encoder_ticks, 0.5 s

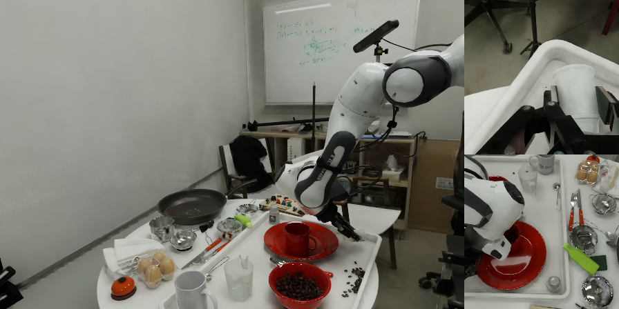R joints -10 57 -8 -92 -26 110 -24, 444 -260 52, -66 -33 -67, -44 90 -1, 42. Camera 312 746 607, 50 -83 -26, -86 -50 -5
1934,2702,1959,1004,1753,3300,1776,42

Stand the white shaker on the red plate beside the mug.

1832,2506,2012,796,1808,3539,1684,2
